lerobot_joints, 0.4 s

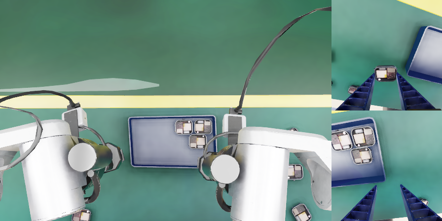R joints -57 -47 68 -119 -61 88 -2, 242 -117 59, 1 -1 -100, -9 -100 1, 49. L joints -51 56 -62 -122 62 85 -3, 254 154 64, 0 -1 -100, 31 -95 0, 44. Camera 300 5 709, 11 1 -99, 0 -100 -1
{"right_j1.pos": -56.6, "right_j2.pos": -47.1, "right_j3.pos": 67.5, "right_j4.pos": -119.5, "right_j5.pos": -61.1, "right_j6.pos": 87.8, "right_j7.pos": -1.9, "right_grip.pos": 47, "left_j1.pos": -50.7, "left_j2.pos": 56.2, "left_j3.pos": -62.2, "left_j4.pos": -121.8, "left_j5.pos": 62.4, "left_j6.pos": 85.5, "left_j7.pos": -3.1, "left_grip.pos": 42}

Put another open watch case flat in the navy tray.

{"right_j1.pos": -50.7, "right_j2.pos": -54.1, "right_j3.pos": 69.0, "right_j4.pos": -129.5, "right_j5.pos": -57.0, "right_j6.pos": 86.0, "right_j7.pos": 2.3, "right_grip.pos": 52, "left_j1.pos": -55.5, "left_j2.pos": 45.9, "left_j3.pos": -62.4, "left_j4.pos": -112.4, "left_j5.pos": 62.2, "left_j6.pos": 88.6, "left_j7.pos": 1.8, "left_grip.pos": 30}
